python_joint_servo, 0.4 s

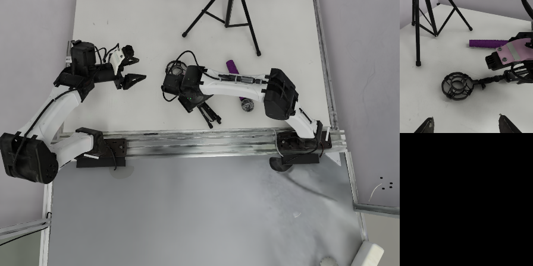R joints 73 131 113 -72 12 38, 169 14 86, 19 -6 -98, -55 82 -16, 71. L joints -14 61 36 -16 46 30, 246 213 199, 32 -82 -47, -92 -38 3, 68. Camera -167 13 990, 22 0 -98, -4 -100 0
right.servo_j([1.266, 2.282, 1.981, -1.262, 0.211, 0.665])
right.gripper.move(0.071)
left.servo_j([-0.246, 1.069, 0.635, -0.281, 0.808, 0.522])
left.gripper.move(0.068)

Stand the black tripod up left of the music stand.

right.servo_j([1.273, 2.288, 2.001, -1.317, 0.213, 0.672])
right.gripper.move(0.070)
left.servo_j([-0.253, 1.070, 0.668, -0.308, 0.837, 0.543])
left.gripper.move(0.067)
